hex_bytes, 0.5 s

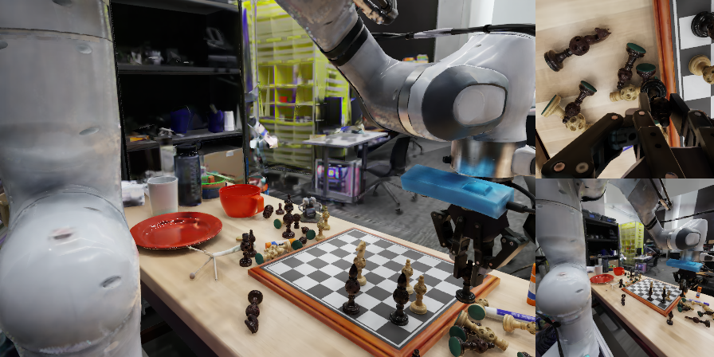R 305 284 498, 2 100 3, -48 -2 88, 21. Camera 409, 0 25 97, 100 1 0

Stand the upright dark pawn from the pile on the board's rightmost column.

601A5A8227FA80F810FF2
